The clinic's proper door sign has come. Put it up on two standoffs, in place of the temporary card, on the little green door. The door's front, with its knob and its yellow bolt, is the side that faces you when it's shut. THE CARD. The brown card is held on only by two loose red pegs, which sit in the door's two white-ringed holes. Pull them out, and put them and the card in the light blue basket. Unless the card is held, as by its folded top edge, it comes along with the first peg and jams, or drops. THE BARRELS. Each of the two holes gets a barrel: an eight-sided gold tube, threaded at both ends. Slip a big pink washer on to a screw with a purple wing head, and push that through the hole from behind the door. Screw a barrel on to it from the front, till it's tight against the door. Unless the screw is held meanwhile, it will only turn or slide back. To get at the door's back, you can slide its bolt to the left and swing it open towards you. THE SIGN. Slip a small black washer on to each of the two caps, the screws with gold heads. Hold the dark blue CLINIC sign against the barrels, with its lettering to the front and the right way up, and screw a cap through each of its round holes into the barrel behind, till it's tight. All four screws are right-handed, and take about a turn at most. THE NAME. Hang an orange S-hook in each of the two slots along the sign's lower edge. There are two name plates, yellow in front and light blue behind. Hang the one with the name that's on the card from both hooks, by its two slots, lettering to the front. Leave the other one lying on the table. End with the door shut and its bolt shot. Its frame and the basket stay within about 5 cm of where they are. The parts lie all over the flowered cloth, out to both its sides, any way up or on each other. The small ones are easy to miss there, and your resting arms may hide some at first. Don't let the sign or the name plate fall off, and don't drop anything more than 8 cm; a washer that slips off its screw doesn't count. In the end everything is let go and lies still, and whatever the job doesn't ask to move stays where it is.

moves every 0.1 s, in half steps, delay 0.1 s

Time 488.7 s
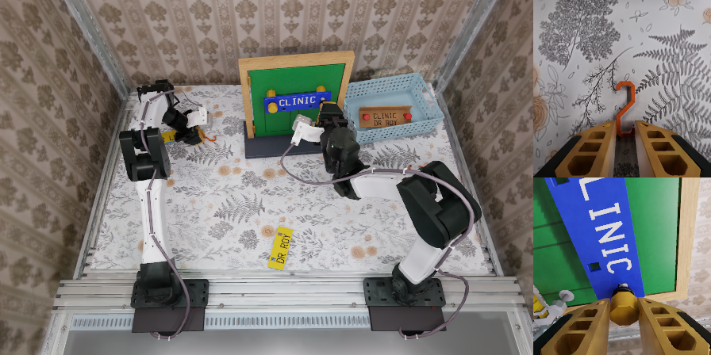C560 R534681410493499600509400500024 L438736424552585506508502400017

R499508514505504406490 L496502499
R499508514503502440490 L496502499
R499508514501502466490 L496502499
R499508514498502479490 L494502498
R498508513499502484490 L494502498
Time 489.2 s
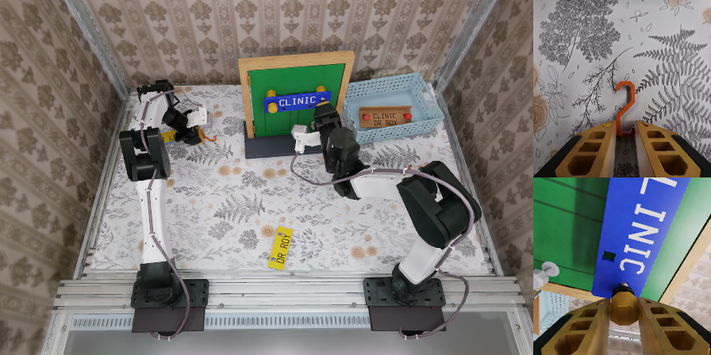C560 R534681410493499600468405497023 L438736424552585506508502400018

R499508514498502489490 L496502499
R499510514498502489490 L496502499
R499508514499502492490 L496502499
R498510509499502492490 L496502499
R499510504499502492490 L496502499
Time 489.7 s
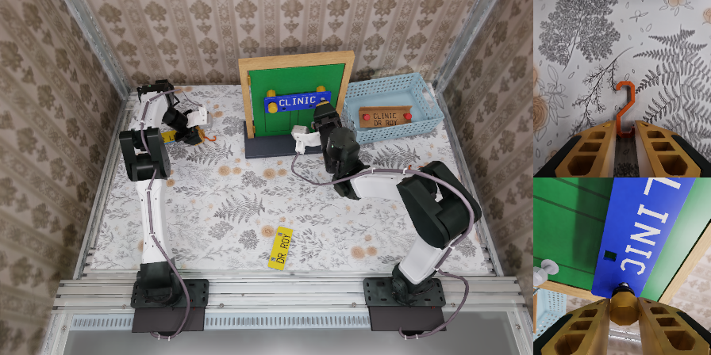C560 R534681410493499600466406496023 L438736424552585506508502400018

R500510500498502493490 L494502498
R501512496498502493490 L494502498
R499512494498500493490 L496502499
R499512494498500493490 L496502499
R499512494498500493490 L496502499
R499514494498500493490 L496502499
R499514494498500493490 L496502499
R499514494498500493490 L494502498
R498514496498500493490 L494502498
R500514497498500493490 L494502498
R501512498496502495490 L496502499
R501512498 L496502499
R503512500 L496502499
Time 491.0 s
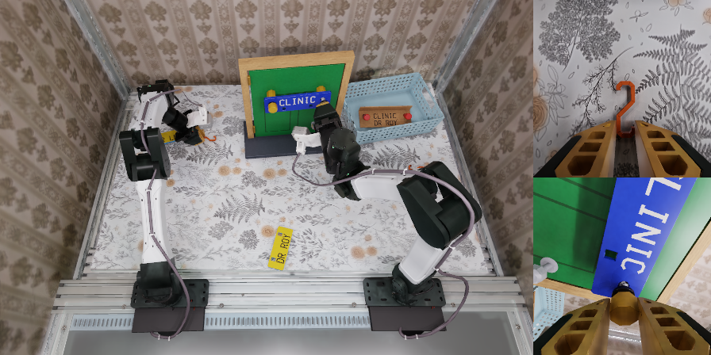C560 R535681409493498600464407496023 L438737424552585506508502400017

R503512500 L494502498
R502512501 L496502499
R502512501 L496502499
R502512501 L496502499
R502510501 L496502499
R502510501 L496502499
R502510501 L494502498
R502510501 L494502498
R502510501 L496502499
R502510501 L496502499
R502510501 L494502498
R502510501 L494502498
R502508501 L496502499
R502508501 L496502499
R502508501 L494502498
R500508500 L496502499
R500508500 L494502498
R500508500 L496502499
R500506500 L494502498
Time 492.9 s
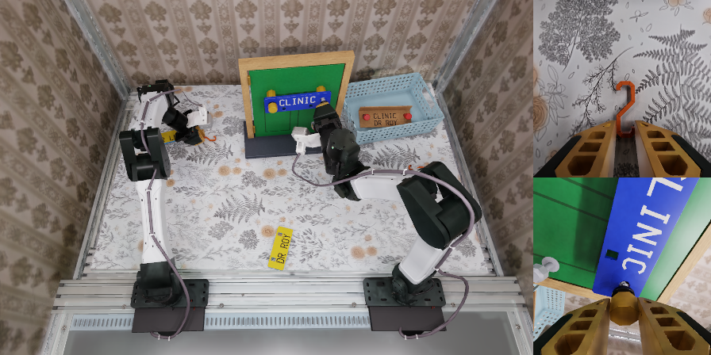C560 R535681409493499600463407496023 L438737424552585506508502400017

R500506500 L494502498
R500506500 L496502499
R502506501 L496502499
R500506500 L496502499
R500504500 L494502498
R502504501 L494502498
R503504502 L496502499
R503504502 L494502498
R500504503 L494502498
R500506503 L496502499
R500506503 L494502498
R500506503 L496502499
R500506503 L496502499
R500506503 L494502498
R500506503 L494502498
R500506503 L496502499
R500506503 L494502498
R500506503 L496502499
R500506503 L494502498
R500506503 L496502499
R499506502 L496502499
L496502499
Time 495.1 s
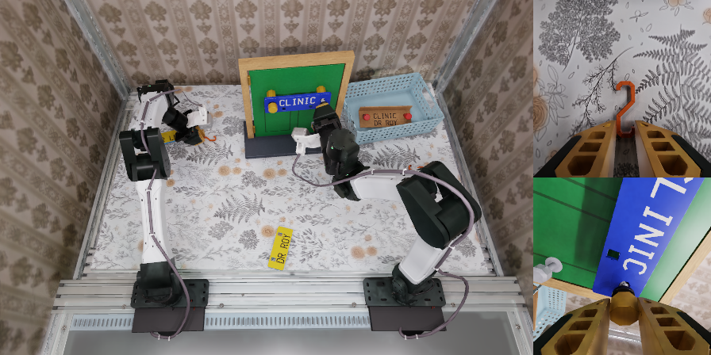C560 R535682409493500600463407497024 L438737424552585506508502400017

L494502498
L496502499
L496502499
L496502499
L494502498
R502498501500500517490 L496502499
R502496504498500533490 L496502499
R502496504498498546490 L496502499
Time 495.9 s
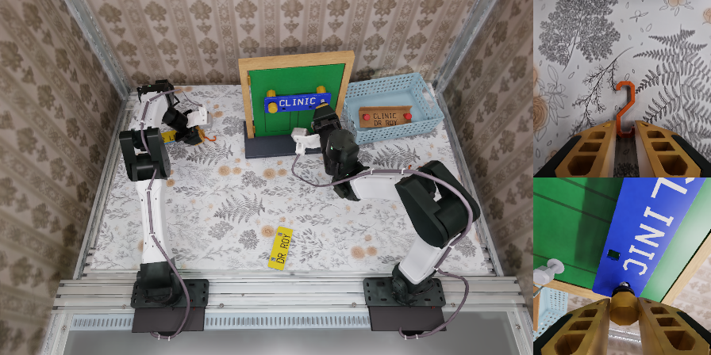C560 R535682409493500600466406497024 L438737424552585506508502400017

R501496506498498553490 L494502498
R501496506497498558490 L494502498
R501494506496500559490 L496502499
R501494506496500559490 L496502499
R500494507496500559490 L496502499
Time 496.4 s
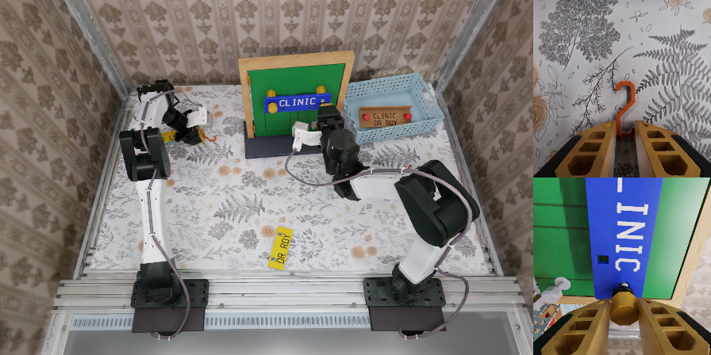C560 R535683410493500600496400500023 L438737424552585506508502400017

R500492507496500559490 L494502498
R500490507495500561490 L494502498
R501488508496500562490 L496502499
R500488510496500562490 L496502499
R500486510497500560490 L494502498
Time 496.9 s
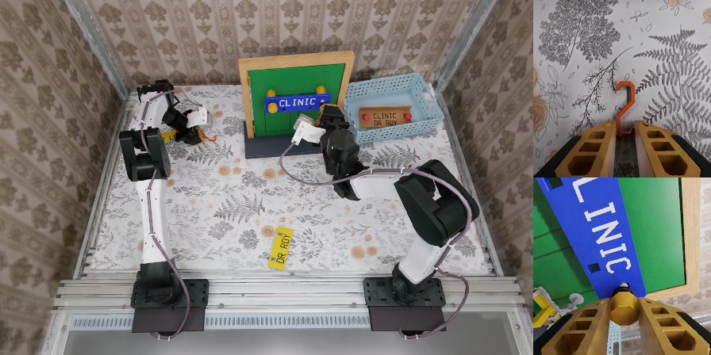C560 R534684410493501600531405503023 L438737424552585506508502400017

R500486510496500559490 L494502498
R500486513496500559490 L496502499
R500486513496500562490 L496502499
R500486513500502513490 L494502498
R500486513503502462490 L494502498
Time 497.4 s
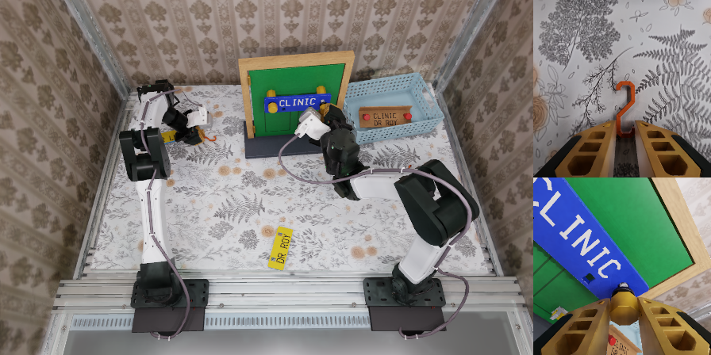C560 R534684410492501600561421506023 L438737424552585506508502400017

R500488513507504423490 L496502499
R499488512508504399490 L496502499
R499490512509504387490 L494502498
R499490512511504381490 L494502498
R500492513511504378490 L496502499
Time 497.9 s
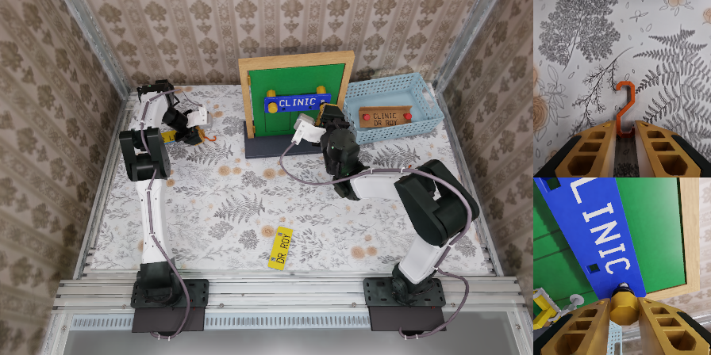C560 R534683410492501600523403502024 L438737424552585506508502400017

R500492513512506377490 L496502499
R500492513508504409490 L494502498
R499492512504504441490 L494502498
R499492512502504467490 L496502499
R499494512501502478490 L496502499
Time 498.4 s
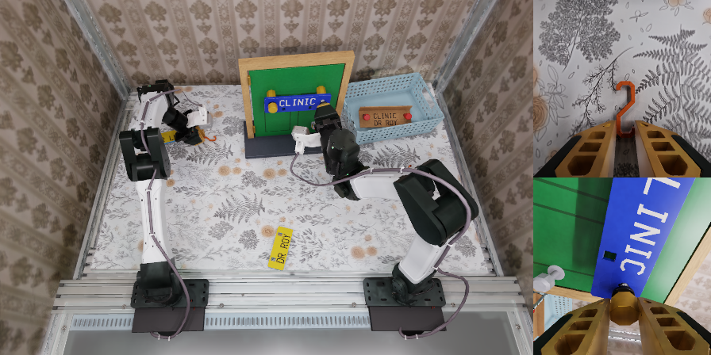C560 R535683410492499600470405497023 L438737424552585506508502400017

R499494512501502486490 L494502498
R499494512500502490490 L496502499
R499494512500502493490 L496502499
R499494512500502493490 L494502498
R500494507500502493490 L494502498
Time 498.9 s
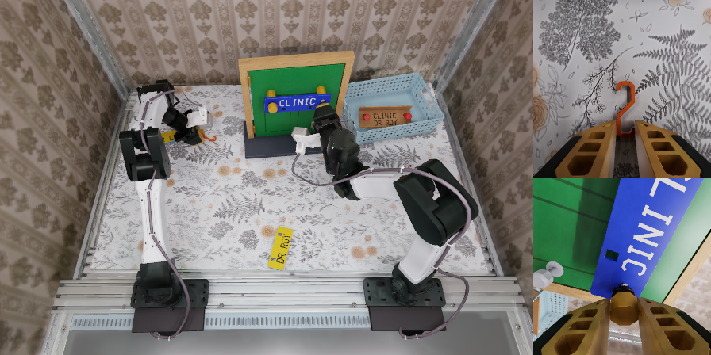C560 R535683410492499600466406496023 L438737424552585506508502400017

R502494501500502493490 L494502498
R500496497500502493490 L496502499
R500496493500502493490 L496502499
R500496493499502494490 L494502498
R500496493499502494490 L494502498
R500496493499502494490 L496502499
R500496493499502494490 L494502498
R500496493499502494490 L496502499
R500496493499502494490 L496502499
R500496493499502494490 L494502498
R502494494 L494502498
R501494496 L494502498
R501494496 L494502498
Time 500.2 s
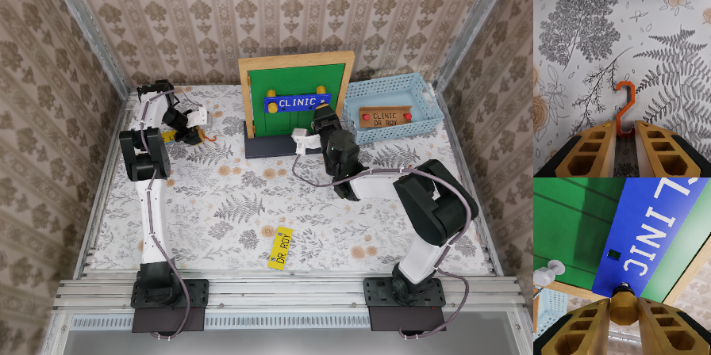C560 R535683409492499600463407497023 L438737424552585506508502400017

R502494497 L496502499
R501494498 L496502499
R500494500 L494502498
R500494500 L494502498
R502494501 L494502498
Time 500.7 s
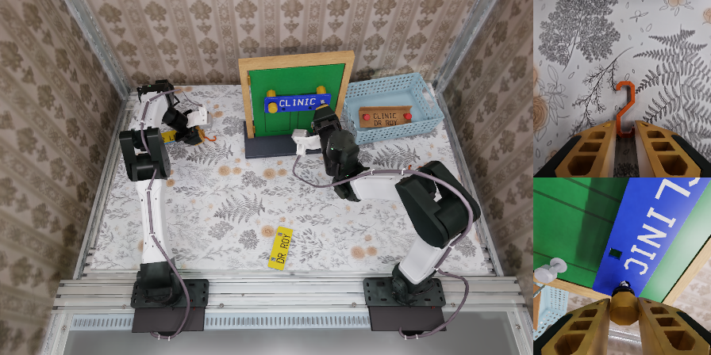C560 R535683409493500600462407498023 L438737424552585506508502400017

R500494500 L496502499
R500494500 L496502499
R500494500 L494502498
R500494500 L494502498
R500494500 L496502499
R502494501 L496502499
R500494500 L494502498
R500494500 L494502498
R500494500 L494502498
R500494500 L496502499
R500494500 L494502498
R500494500 L494502498
R499494502 L496502499
R500494500 L494502498
R500494500 L496502499
R500494500 L496502499
R500496500 L494502498
R499494502 L494502498
R500494500 L494502498
R500496500 L496502499
R500494503 L494502498
R499494502 L494502498
R499494502 L494502498
R499494502 L496502499
R499492502 L494502498
R499492502 L494502498
R499492502 L496502499
R499492502 L494502498
R499492502 L496502499
R499490502 L496502499
R499490502 L496502499
R499492502 L494502498
R499492502 L496502499
R499492502 L494502498
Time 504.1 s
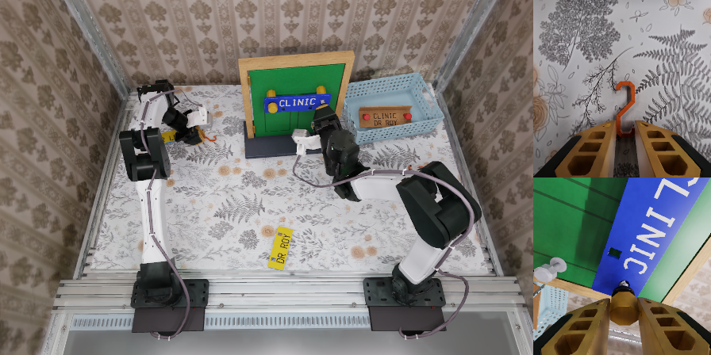C560 R535683409493501600462408498024 L438737424552585506508502400017

R499494502 L494502498
R499494502 L494502498
R499494502 L496502499
R499494502 L494502498
R499494502 L494502498
R499494502 L494502498
R500494500 L494502498
R500496500 L494502498
R500496500 L494502498
R500496500 L494502498
R500496500 L496502499
R500496500 L494502498
L494502498
R500496500 L496502499
R500496500 L496502499
L496502499
L494502498
L494502498
L496502499
L494502498
L494502498
R500496503500500517490 L496502499
R502496504499500534490 L496502499
R501496506498500546490 L494502498
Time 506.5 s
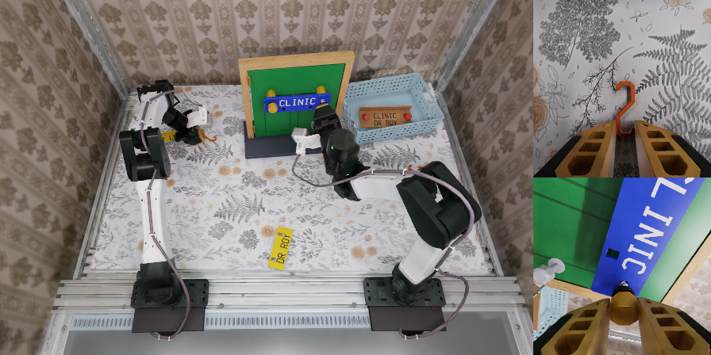C560 R535682409493500600465406498024 L438737424552585506508502400017

R501496506498500553490 L494502498
R501498506495500556490 L494502498
R501502506494500558490 L494502498
R502504507494498558490 L496502499
R502506507494498558490 L494502498
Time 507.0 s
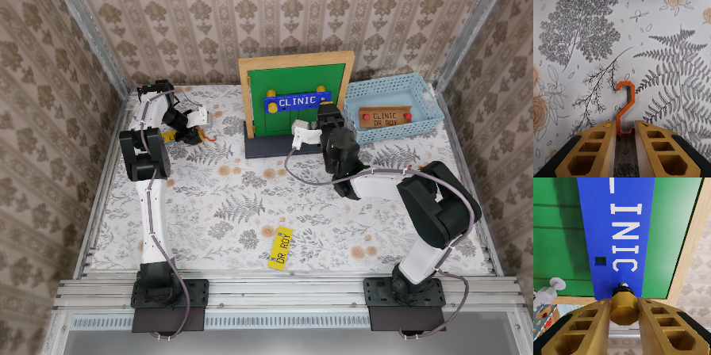C560 R534681409493499600497400499023 L438737424552585506508502400017

R501508508493498557490 L494502498
R501508508491498558490 L494502498
R501506508491498558490 L494502498
R502506511491498558490 L494502498
R502506511493498557490 L496502499
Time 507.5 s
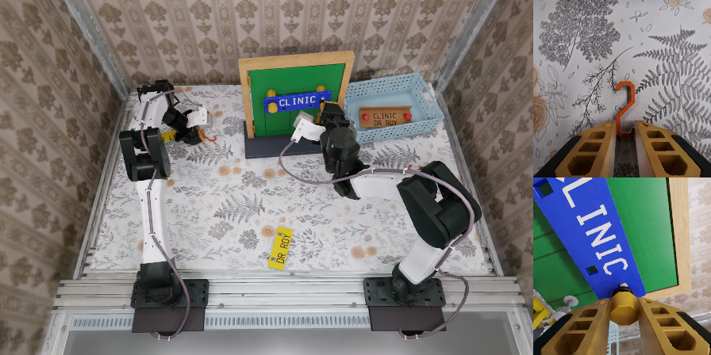C560 R534681410494500600532405502023 L438737424552585506508502400017

R500506513493498557490 L494502498
R502506514493498557490 L494502498
R502504514491498558490 L494502498
R501506516496500509490 L494502498
R501506516500502460490 L496502499
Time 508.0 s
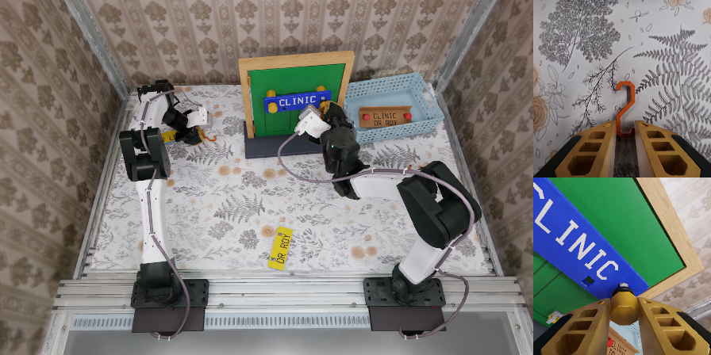C560 R534681410493500600562421504023 L438737424552585506508502400017

R501506516502502420490 L494502498
R501508516505504396490 L494502498
R499508514506504385490 L494502498
R499508514506504378490 L494502498
R501510516506504375490 L494502498
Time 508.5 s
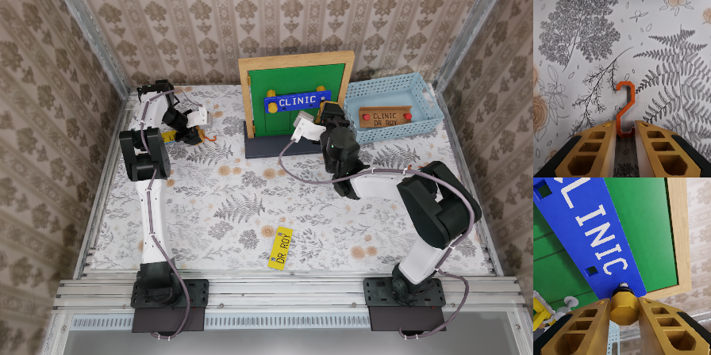C560 R534681410494499600523403501024 L438737424552585506508502400017

R501510516506504375490 L496502499
R501510516505504406490 L494502498
R501510516501502438490 L494502498
R501512516499502464490 L494502498
R501512516498500479490 L494502498
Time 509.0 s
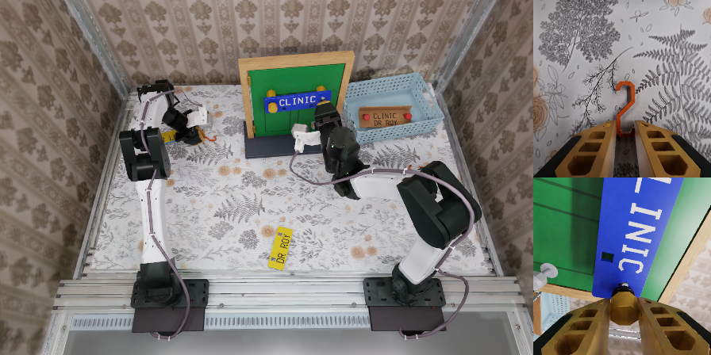C560 R534680410493498600470405496023 L438737424552585506508502400017

R501512516498500486490 L494502498
R501512516497500488490 L494502498
R501512516497500490490 L494502498
R501512516497500490490 L494502498
R500512510497500490490 L494502498
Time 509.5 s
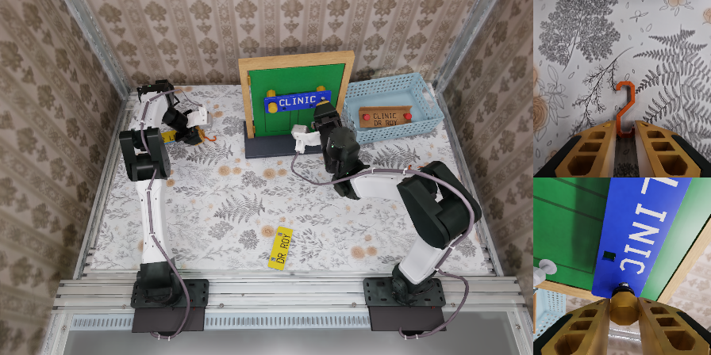C560 R534680410493498600466406496023 L438737424552585506508502400017

R501514506497500490490 L494502498
R500516500497500490490 L496502499
R501516496496500492490 L494502498
R501516496496500492490 L494502498
R501516496496500492490 L494502498
R501518496496500492490 L494502498
R501516496496500492490 L494502498
R501516496496500492490 L494502498
R501516496496500492490 L494502498
R501516496496500492490 L496502499
R501518496496500492490 L494502498
R501516496496500492490 L494502498
R501516496496500492490 L494502498
R501518496496500492490 L496502499
R501516496496500492490 L494502498
R501516496496500492490 L496502499
R501518496496500492490 L494502498
R501518496496500492490 L496502499
R501516496496500492490 L494502498
R501516496498500493490 L494502498
R501516496496500495490 L494502498
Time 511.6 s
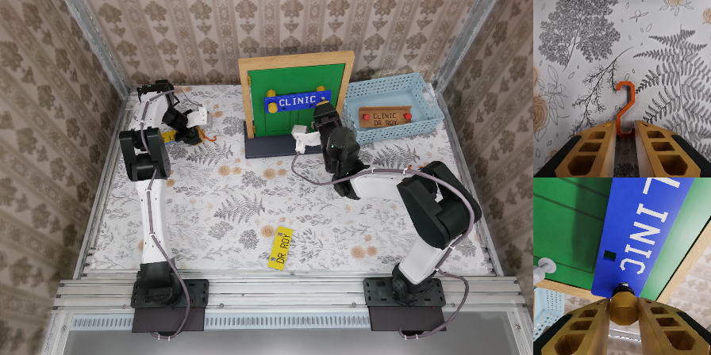C560 R534680410493498600464407496023 L438737424552585506508502400017

R501516496 L494502498
R500516497 L494502498
R500516497 L494502498
R501516498 L494502498
R501514498 L494502498
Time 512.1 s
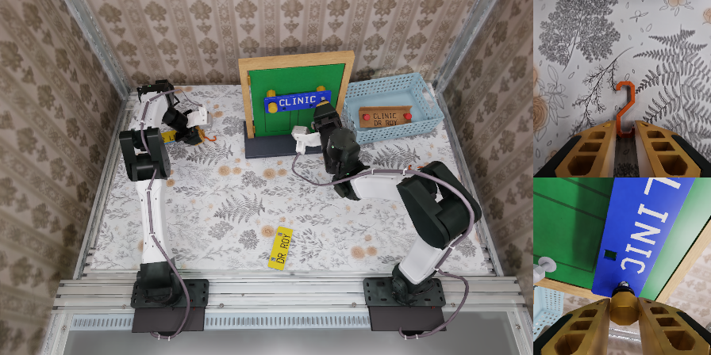C560 R535680409493498600464407495023 L438737424552585506508502400017

R500514500 L494502498
R500512500 L494502498
R500512500 L494502498
R500512500 L494502498
R500512500 L494502498
R500512500 L494502498
R500510500 L496502499
R500510500 L494502498
R500510500 L494502498
R500510500 L494502498
R500508500 L494502498
R500508500 L494502498
R500506500 L496502499
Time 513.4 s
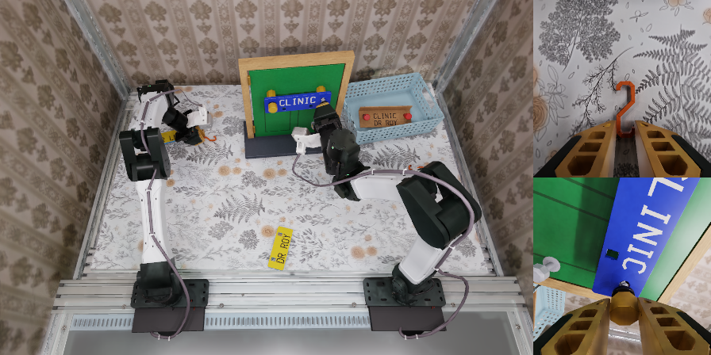C560 R535681409493499600463407496023 L438737424552585506508502400017

L494502498
L494502498
R500502503 L494502498
L494502498
R499502502 L494502498
L494502498
L494502498
R499504502 L496502499
R498504503 L494502498
R498504503 L494502498
R498506503 L494502498
R498504503 L494502498
R498506503 L494502498
R498504503 L494502498
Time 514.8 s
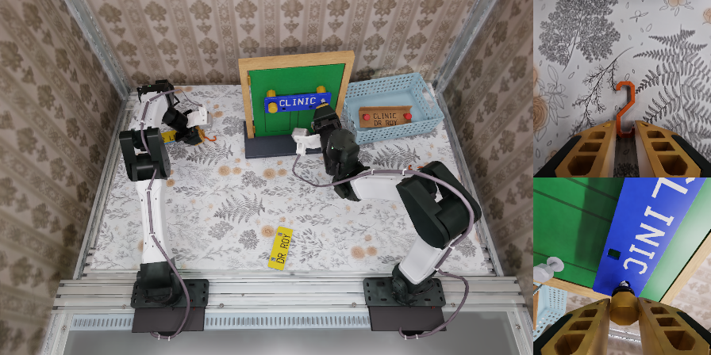C560 R535682409493500600462407497024 L438737424552585506508502400017

L496502499
L494502498
L494502498
L496502499
L496502499
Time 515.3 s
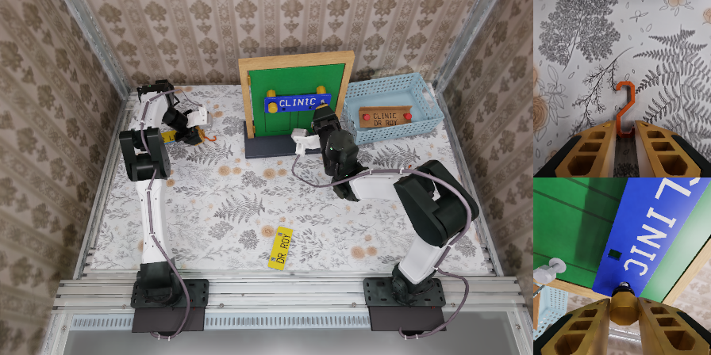C560 R535683409494500600462407497024 L438737424552585506508502400017

R500496500 L494502498
R500496500 L494502498
R500496500 L496502499
R500496500 L494502498
R500496500 L494502498
R500496500 L494502498
L496502499
R500496500 L494502498
L496502499
R500496500 L494502498
L494502498
L494502498
L494502498
L496502499
L494502498
L494502498
L494502498
R498496499 L494502498
R498496499 L494502498
R498494499 L494502498
R498494499 L496502499
R498494499 L496502499
R498492499 L494502498
R497492500 L494502498
R497492500 L496502499
R497490500 L494502498
R497490500 L494502498
R497490500 L494502498
R497490500 L494502498
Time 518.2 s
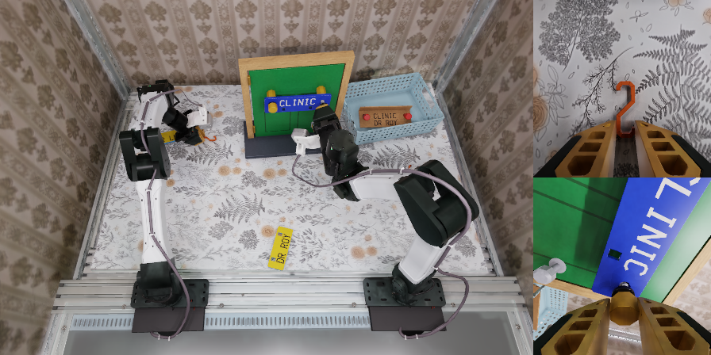C560 R535683409494500600462407498024 L438737424552585506508502400017

R497490500 L494502498
R497492500 L494502498
R498492499 L494502498
R500492500 L494502498
R500492500 L494502498
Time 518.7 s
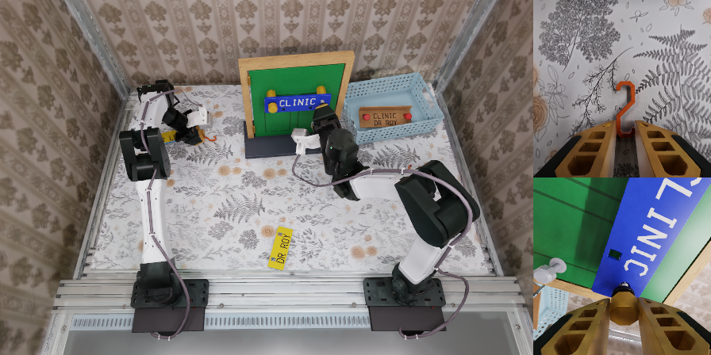C560 R535683409494501600462407498024 L438737424552585506508502400017

R498492499 L494502498
R498492499 L494502498
R500494500 L494502498
R500494500 L494502498
R500494500 L496502499
R500496500 L496502499
R500494500 L494502498
R500496500 L494502498
R500494500 L494502498
R500496500 L494502498
R500496500 L494502498
R500496500 L494502498
R500496500 L494502498
R500496500 L494502498
R500496500 L496502499
R500496500 L496502499
R500496500 L494502498
R500496500 L494502498
R502496501500500517490 L494502498
R502494504499500534490 L494502498
R502494504498500546490 L494502498
R501494506498500553490 L494502498
R501496506497500558490 L494502498
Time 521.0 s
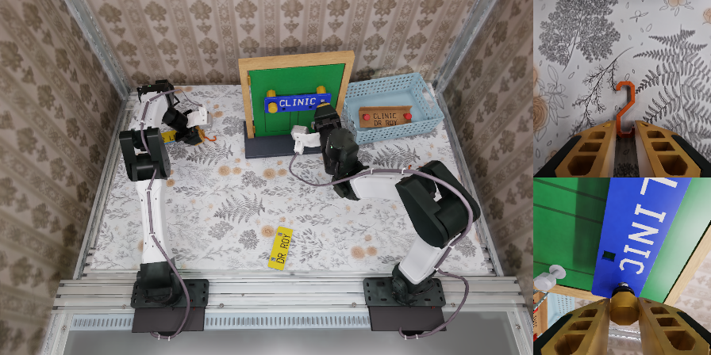C560 R534682409494500600476403499024 L438737424552585506508502400017

R501496506496500559490 L494502498
R502498504496500559490 L496502499
R501500506496498559490 L494502498
R502502507495498561490 L494502498
R502500507495498561490 L494502498
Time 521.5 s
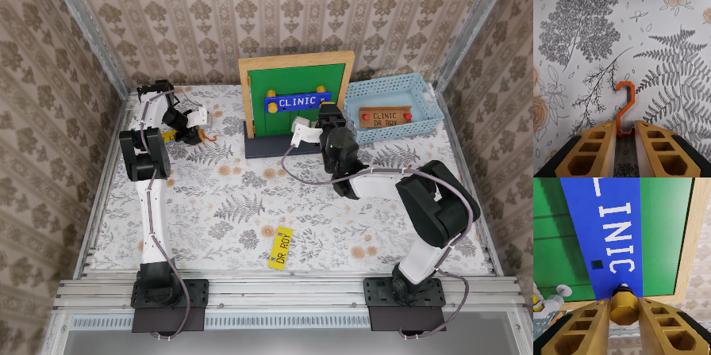C560 R534682410494500600510401501023 L438737424552585506508502400017

R501498508495498561490 L494502498
R503498510496500559490 L494502498
R503498510496500559490 L494502498
R504498511496500559490 L494502498
R503496512495498561490 L494502498
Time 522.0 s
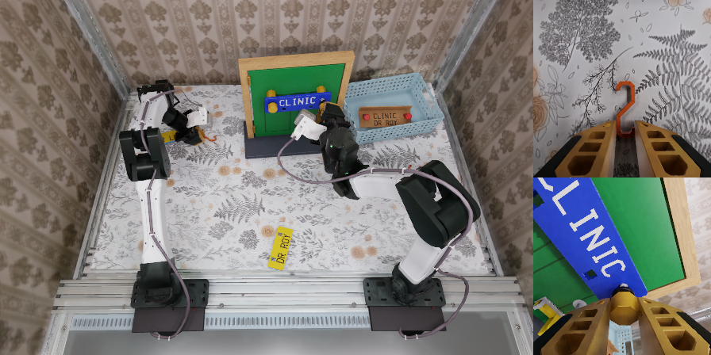C560 R534682410494501600544410503023 L438737424552585506508502400017

R503496512495498561490 L496502499
R503496512499500512490 L494502498
R505496514503502462490 L494502498
R503496512506504422490 L494502498
R503498512508504399490 L494502498
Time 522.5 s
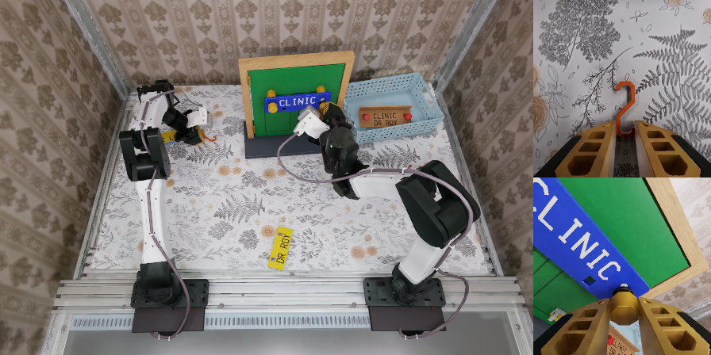C560 R534682410494501600555417504024 L438737424552585506508502400017

R503498512508504386490 L494502498
R503500512508504382490 L494502498
R503502512509504377490 L496502499
R502502514508504376490 L494502498
R500502513506502408490 L494502498
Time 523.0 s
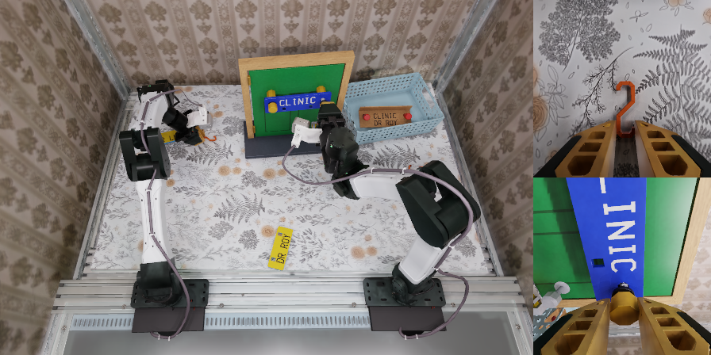C560 R535682410495500600495400500024 L438737424552585506508502400017

R502502511504502441490 L494502498
R502502511502500467490 L494502498
R502502511502500481490 L494502498
R502502511501500488490 L494502498
R502502511502500491490 L494502498
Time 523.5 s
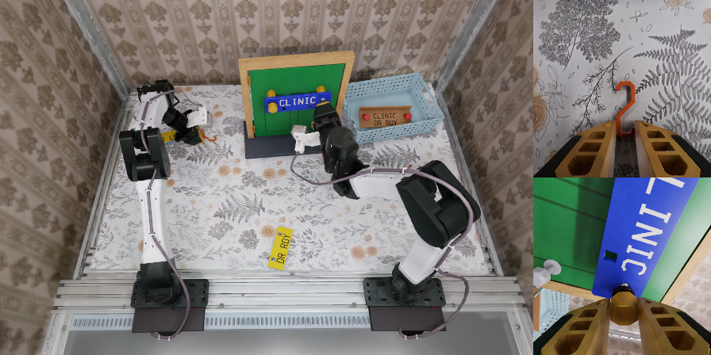C560 R535681410494500600466406498023 L438737424552585506508502400017

R502502511500500493490 L494502498
R502502511500500493490 L494502498
R500502507500500493490 L494502498
R500504503500500493490 L494502498
R500504497500500493490 L494502498
R500506493500500493490 L494502498
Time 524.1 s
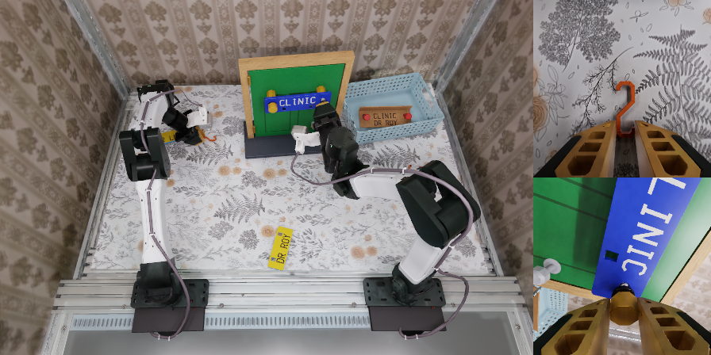C560 R535681410494500600465406498023 L438737424552585506508502400017

R500506493 L494502498
R500506493 L494502498
R502506494 L494502498
R502506494 L494502498
R502506494 L494502498
R502506494 L494502498
R502506494 L494502498
R502506494 L494502498
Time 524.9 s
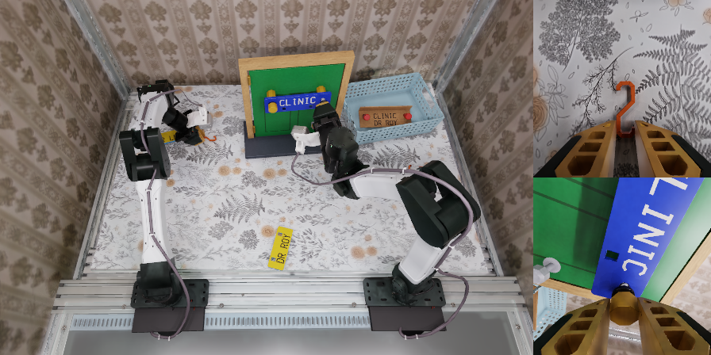C560 R535681410494500600464407498023 L438737424552585506508502400017

R502506497 L494502498
R502508497 L494502498
R501508498 L494502498
R501508498 L494502498
R502506501 L494502498
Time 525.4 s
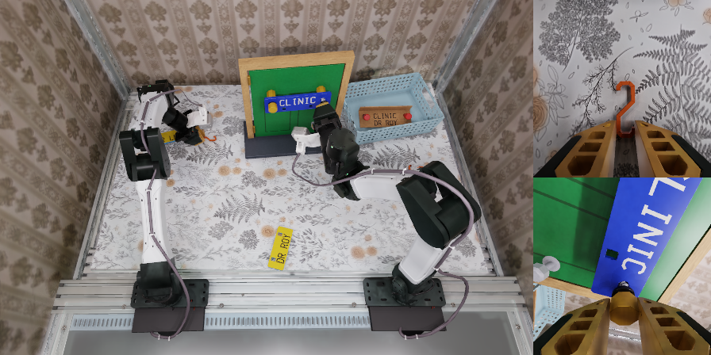C560 R535681409494499600463407497023 L438737424552585506508502400017

R502506501 L494502498
R502506501 L496502499
R502506501 L494502498
R502506501 L494502498
R500506500 L494502498
R500506500 L494502498
R500506500 L494502498
R500506500 L494502498
R500506500 L494502498
R500506500 L494502498
R502506501 L496502499
R500506500 L494502498
R500506500 L494502498
R500506500 L494502498
R502506501 L494502498
R500506500 L494502498
R500506500 L494502498
R500506500 L494502498
R502504501 L494502498
R500504500 L496502499
R500504500 L494502498
L494502498
L494502498
L496502499
R502502501498500519490 L494502498
R502502504498500533490 L494502498
R502500504497500548490 L494502498
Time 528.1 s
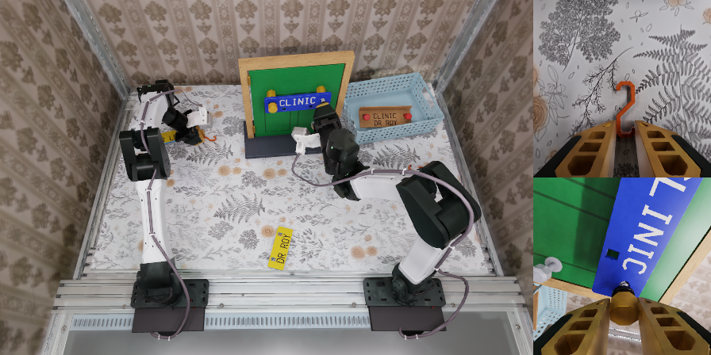C560 R535682409494499600465406497023 L438737424552585506508502400017

R499500504497500555490 L494502498
R498500506497500558490 L494502498
R498500506496500559490 L494502498
R498500509496500559490 L494502498
R498500509496498562490 L494502498
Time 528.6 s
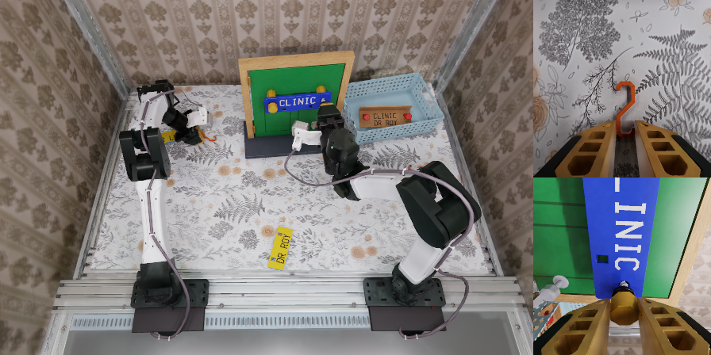C560 R535682409494500600492400500023 L438737424552585506508502400017

R498498509496498562490 L494502498
R497498510496498562490 L494502498
R497498510496498562490 L494502498
R498498513496498562490 L494502498
R498496513497500560490 L494502498
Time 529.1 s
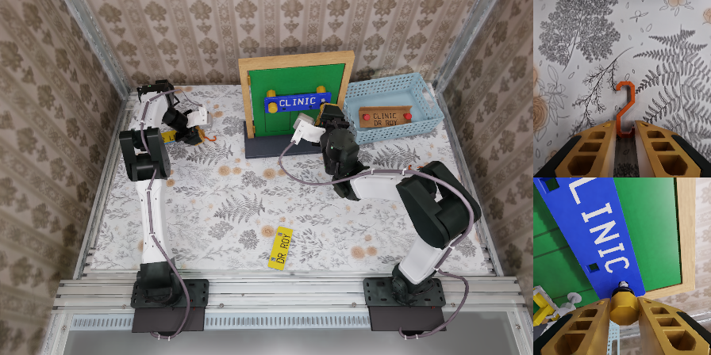C560 R534682409494501600531405503023 L438737424552585506508502400017

R496496515497498560490 L494502498
R498496516497498560490 L494502498
R498496516496498562490 L494502498
R497496518500500513490 L494502498
R497496518505502464490 L494502498
